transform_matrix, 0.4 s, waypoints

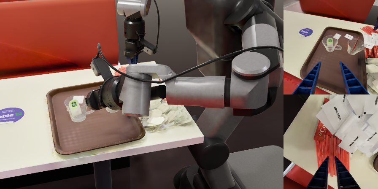R 237 -302 35, 0 0 -100, 71 70 0, 15. L 458 126 169, 30 -79 -53, -93 -36 1, 46. Camera 545 1001 739, -22 -82 -53, -97 26 0
right matrix: -0.702 0.712 -0.003 0.237 0.712 0.702 0.001 -0.302 0.003 -0.002 -1.000 0.035; gripper: 0.015
left matrix: 0.197 -0.934 0.298 0.458 -0.492 -0.357 -0.794 0.126 0.848 0.009 -0.529 0.169; gripper: 0.046

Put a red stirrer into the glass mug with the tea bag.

right matrix: -0.697 0.717 0.001 0.238 0.717 0.697 0.004 -0.302 0.002 0.004 -1.000 0.025
left matrix: 0.195 -0.933 0.301 0.459 -0.498 -0.359 -0.790 0.126 0.845 0.004 -0.535 0.169; gripper: 0.047
